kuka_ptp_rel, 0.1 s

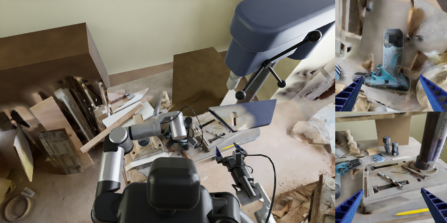R joints 42 -55 -9 -133 -23 1 -64, 346 -322 126, 94 26 -25, 26 -97 -2, 103. L joints -92 24 -65 -83 74 87 141, 401 -64 108, 13 -11 -98, -75 64 -17, 103. Camera -28 -19 1212, 48 2 -88, 3 -100 -1

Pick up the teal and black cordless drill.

L: PTP_REL {A1 0.05, A2 -0.38, A3 -0.25, A4 0.54, A5 -0.14, A6 -0.19, A7 0.17}
